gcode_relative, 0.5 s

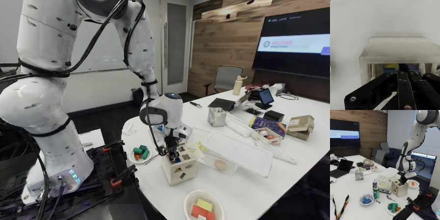R 412 -100 124, 0 0 -100, 20 98 0, 0. Camera 126 -511 649, 46 77 -44, 86 -52 0

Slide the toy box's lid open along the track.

G91 G1 X34.8 Y-6.7 Z-1.1 A0.0 B0.0 C0.0 S0.0
